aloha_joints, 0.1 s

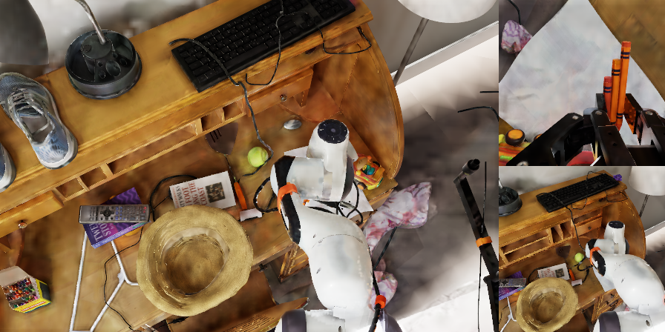R joints -48 49 3 -76 -1 125 18, 519 -531 99, -1 0 -100, 89 45 -1, 20. Camera 255 -60 1403, 30 -27 -91, -66 -75 0
[-0.841, 0.852, 0.057, -1.325, -0.021, 2.174, 0.308, 0.23]

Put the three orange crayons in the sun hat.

[-0.801, 0.664, 0.058, -1.586, -0.015, 2.257, 0.388, 0.00]
